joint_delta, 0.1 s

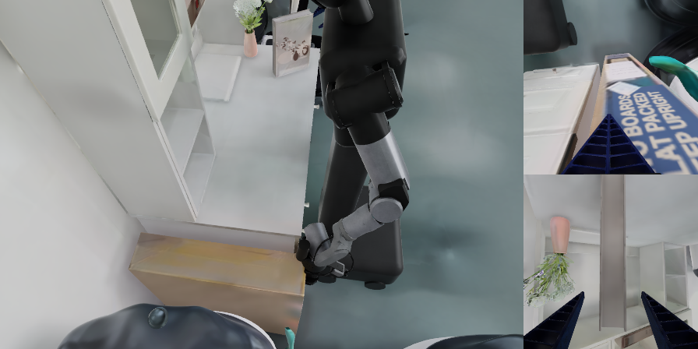R joints 31 -54 -42 -40 -138 103 -25, 116 -555 212, 78 46 -42, -50 87 0, 75. L joints 21 21 1 -72 33 41 -65, 51 388 -213, 2 1 -100, 7 100 1, 0. Camera 105 837 1069, 12 -56 -82, -99 -15 -4

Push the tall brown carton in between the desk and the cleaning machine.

R500500500500500500500501 L483499500491500493502500
